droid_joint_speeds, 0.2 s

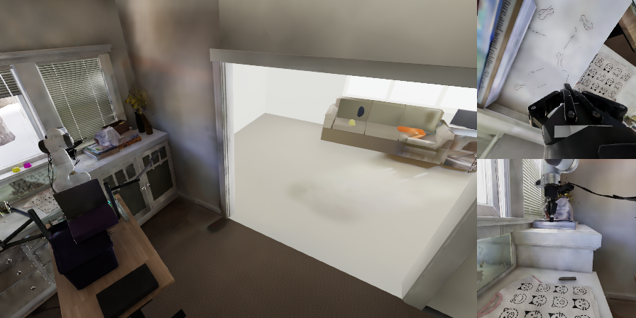R joints 2 5 -11 -112 1 118 -54, 570 -95 278, 0 0 -100, -71 71 0, 2. Camera -2008 -5 1477, 63 -58 -52, -68 -73 0

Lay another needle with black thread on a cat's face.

[0.07, -0.31, 0.14, -0.41, -0.07, 0.10, 0.42, 1.00]
